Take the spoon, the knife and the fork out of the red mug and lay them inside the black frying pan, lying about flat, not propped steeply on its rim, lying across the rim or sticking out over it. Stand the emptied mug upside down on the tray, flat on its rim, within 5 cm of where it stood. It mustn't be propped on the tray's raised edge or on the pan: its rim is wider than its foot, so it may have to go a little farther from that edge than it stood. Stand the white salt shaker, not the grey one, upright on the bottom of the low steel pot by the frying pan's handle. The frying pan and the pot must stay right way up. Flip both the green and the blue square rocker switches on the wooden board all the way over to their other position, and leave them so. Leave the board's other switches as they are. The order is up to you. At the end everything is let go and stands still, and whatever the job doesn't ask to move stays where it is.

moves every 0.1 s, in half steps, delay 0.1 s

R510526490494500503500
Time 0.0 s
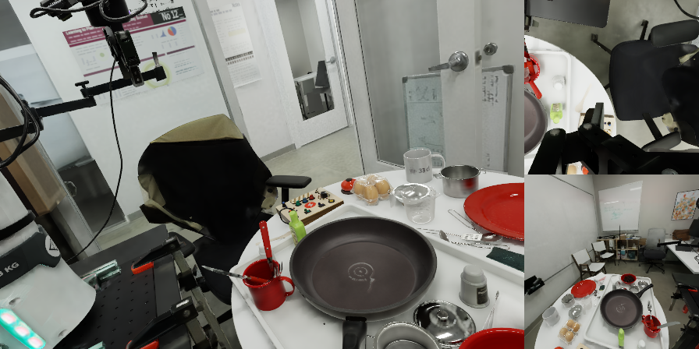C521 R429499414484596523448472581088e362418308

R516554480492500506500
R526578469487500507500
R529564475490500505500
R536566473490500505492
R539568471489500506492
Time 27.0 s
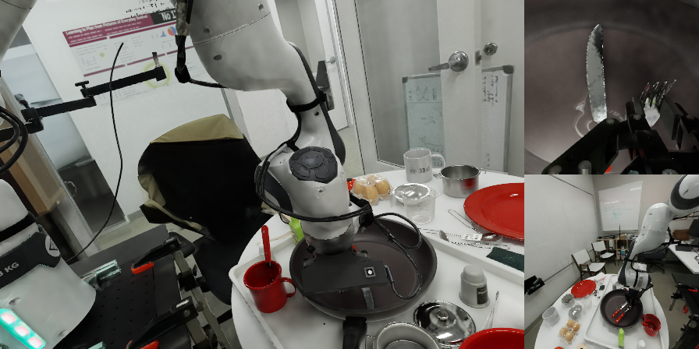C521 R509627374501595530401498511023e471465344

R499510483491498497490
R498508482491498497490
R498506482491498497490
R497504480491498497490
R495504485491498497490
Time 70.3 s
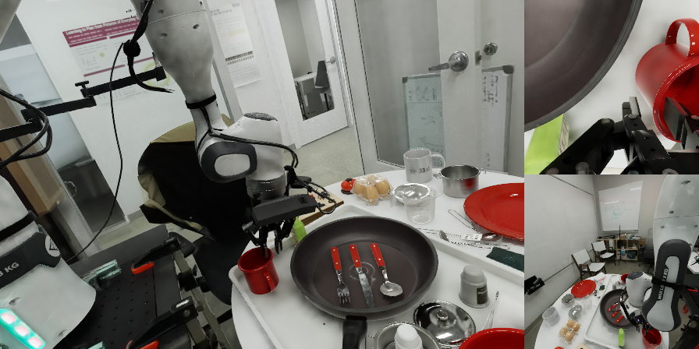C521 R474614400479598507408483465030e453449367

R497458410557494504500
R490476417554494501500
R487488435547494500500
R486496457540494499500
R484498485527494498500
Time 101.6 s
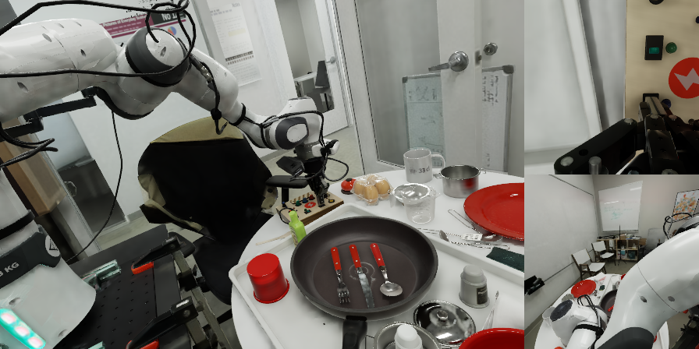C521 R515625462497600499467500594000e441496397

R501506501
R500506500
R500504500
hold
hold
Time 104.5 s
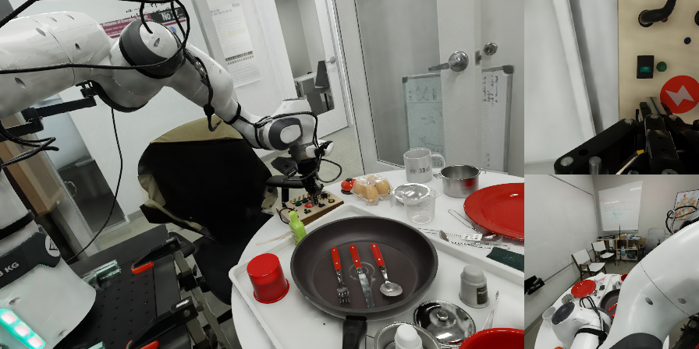C521 R510624462496600499468500595000e439492399

R467476474
R472480477
R475484480
R475484482
R477484484
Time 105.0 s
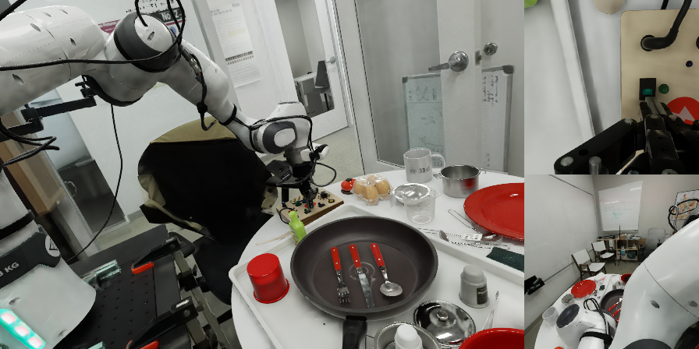C521 R506625460496600498468500595000e437488400

R480480486
R481478488
R481478488
R481478488
R481478488
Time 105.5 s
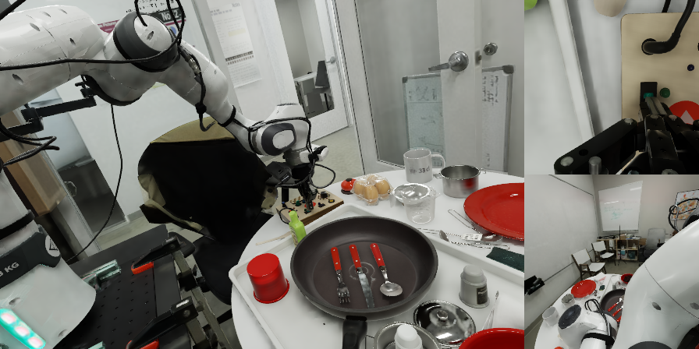C521 R505626460496600499468500595000e436488401

R481478488
R483480484
R487486476
R491496469
R493508466496502504500
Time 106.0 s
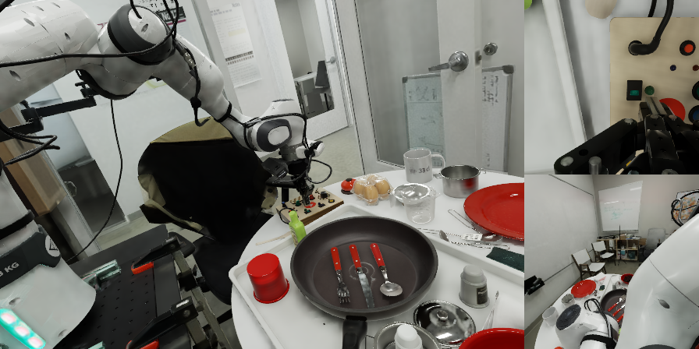C521 R504622462497600500466499594000e435484401

R496514475
R501514484
R504508496
R507504504
R507502507
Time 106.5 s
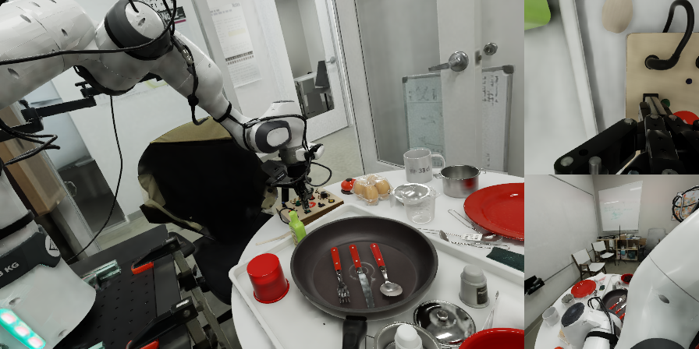C521 R502623457496600498467500594000e435482401

R506502508
R505502510
R503504508
R502504507
R502506504
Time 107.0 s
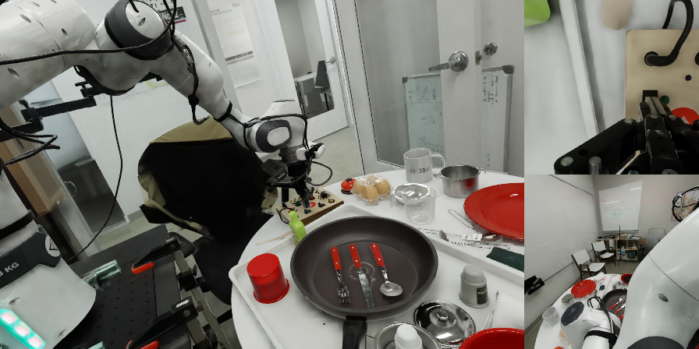C521 R503622458496600499467500594000e435482401

R500506503
R500508500
R500506500
R500504500
hold
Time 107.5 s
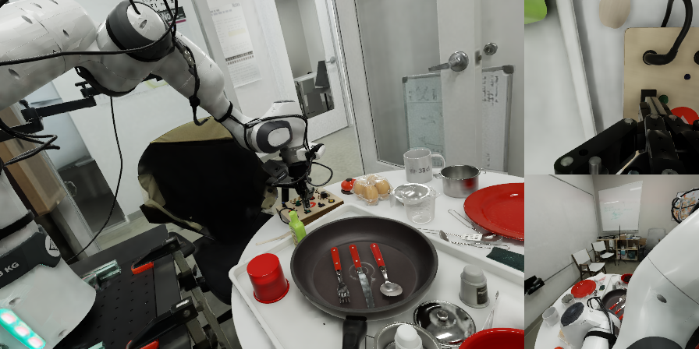C521 R503623458496600499467499594000e436483401

hold
hold
hold
hold
hold
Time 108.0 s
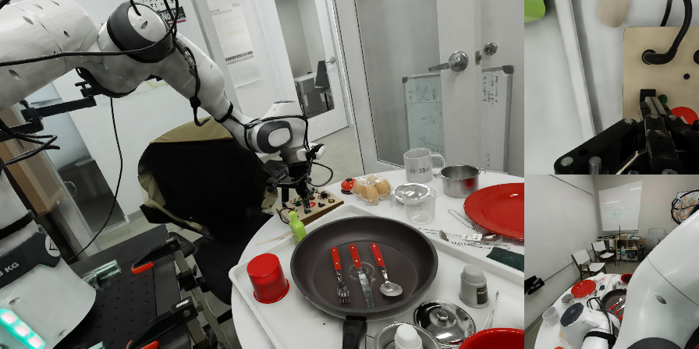C521 R503623458496600499467499594000e436484401

hold
R500504497
R500508497
R500514497
R500518497
R500520500
R501520501
R502516504
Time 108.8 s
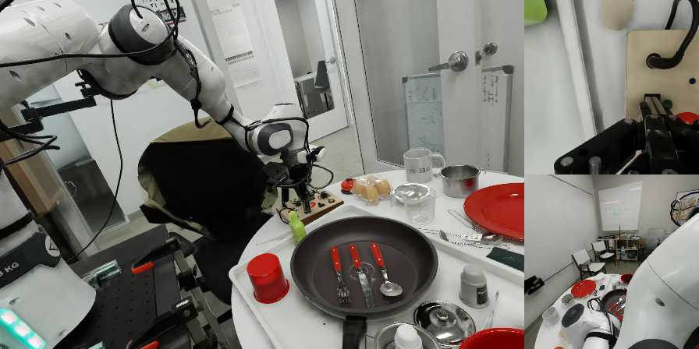C521 R503625457495600498467500594000e436485401

R502512504
R500510503
R500510503
R499508501
R499508501
R499508501
R499508501
R499508501
R499508501
R499508501
R499508501
R499508501
R507466504500500500524
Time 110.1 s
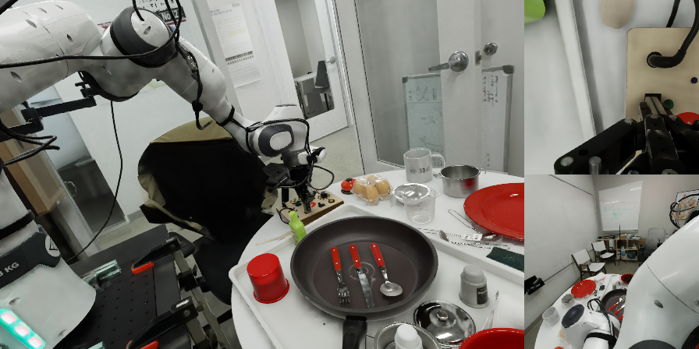C521 R503626458495600499467500594000e436485401

R513424507500500500524
R520382508499500499540
R521346504497500500540
R513370495497500500540
R498408484494500500540
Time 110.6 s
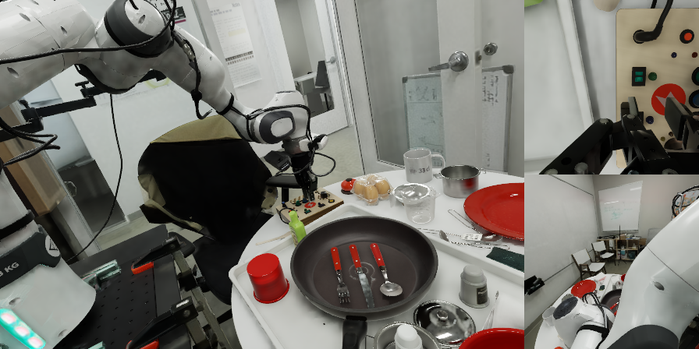C521 R508614462496600501467498594037e436481400

R485450472493498502540
R482476467492498500536
R483486468491498497526
R486482474493496499517
R489480479494498497507
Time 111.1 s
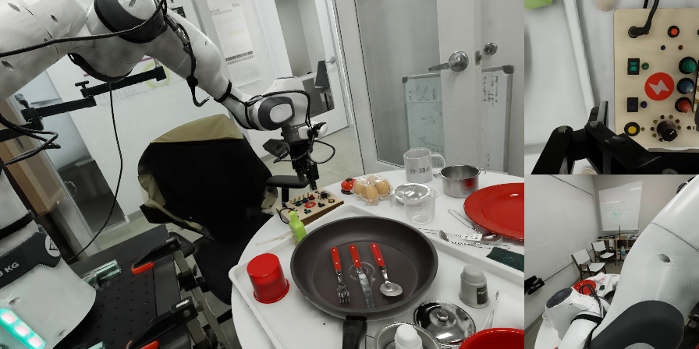C521 R508608462495600501467498594084e436475400

R491484480
R494494480
R497502483
R501508490
R504508498
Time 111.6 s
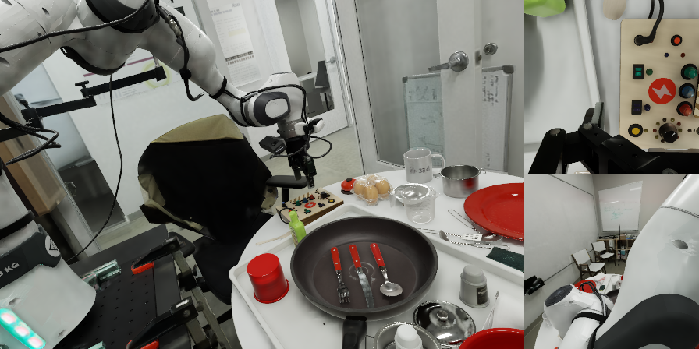C521 R506605459495600498466500594087e434471400

R504506504
R504504507
R504504507
R503504506
R503504506
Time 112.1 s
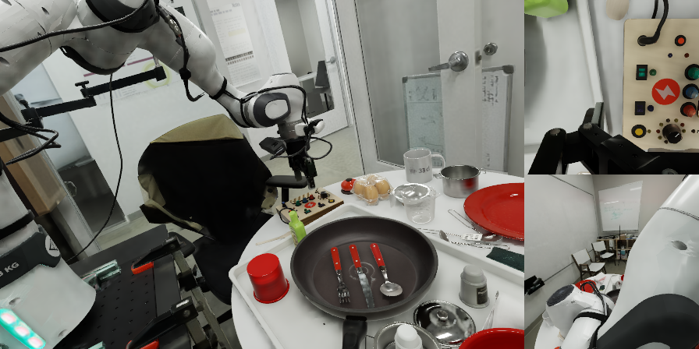C521 R506605459496600498466500594087e434471400

R503504506
R502504507
R502504504
R503504506
R502504504
R502504504
R502504504
R501504501
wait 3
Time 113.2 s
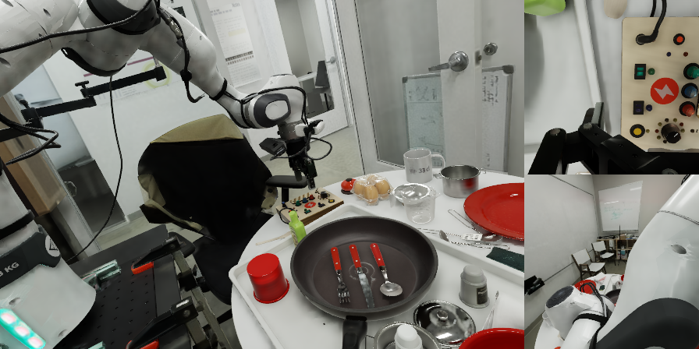C521 R506606459496600498466500594087e434471400

hold
hold
hold
hold
hold
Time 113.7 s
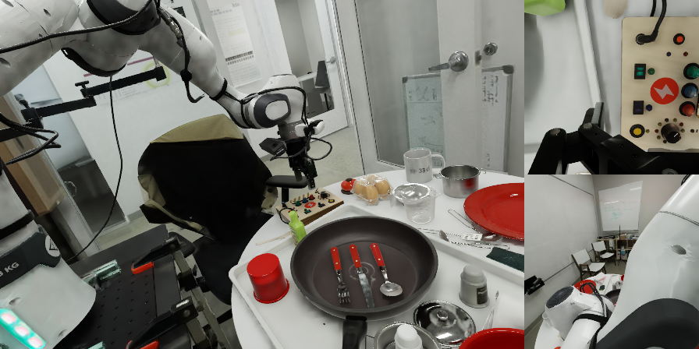C521 R506606459496600498466500594087e434472400

done
